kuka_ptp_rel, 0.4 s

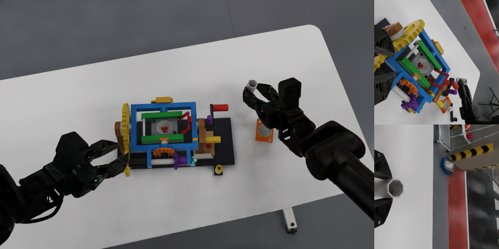R joints 148 -124 -130 -87 -70 10 -10, 620 -307 89, 84 22 -50, 19 -98 -10, 28. L joints -79 69 -86 -128 83 34 6, 447 78 228, 45 -62 -64, -81 -59 0, 27. Camera 149 -28 1099, 36 -7 -93, -18 -98 0

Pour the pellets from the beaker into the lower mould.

R: PTP_REL {A1 -0.03, A2 -3.43, A3 2.62, A4 5.95, A5 6.75, A6 -3.66, A7 1.25}
R: GRIP(15.4)
L: GRIP(28.3)
